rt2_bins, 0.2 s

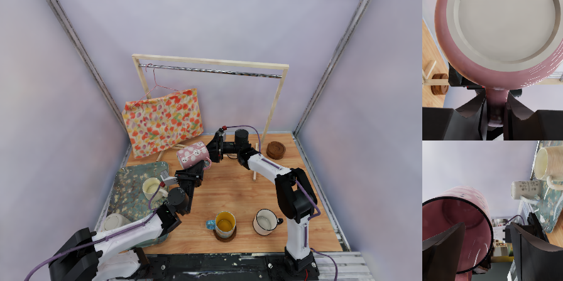R 395 47 263, 7 100 -6, 3 -6 -100, 55. L 324 56 294, 99 -12 7, -7 -1 100, 15. Camera -55 1 873, 66 1 -75, -1 -100 -3

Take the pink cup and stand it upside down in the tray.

0 133 116 130 128 128 128 95 129 133 127 132 130 129 255
